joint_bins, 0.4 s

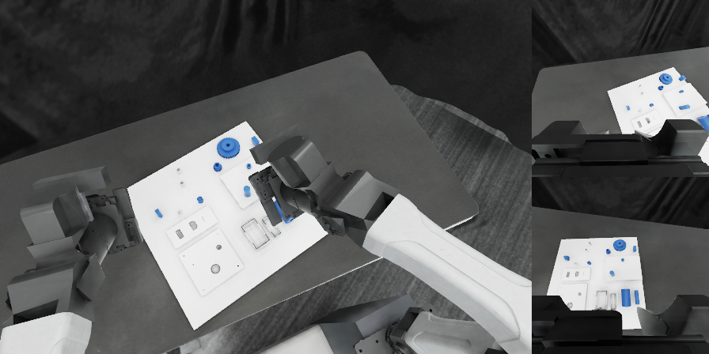R joints 21 83 72 -41 8 11, 337 -131 167, 62 10 -78, 14 -99 -2, 67. L joints -11 92 81 -35 0 1, 411 173 178, 68 -13 -72, -20 -98 -1, 51. Camera 147 0 762, 38 -18 -91, -43 -90 0

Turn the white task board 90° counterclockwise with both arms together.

147 152 140 126 132 141 214 118 161 154 128 132 134 150
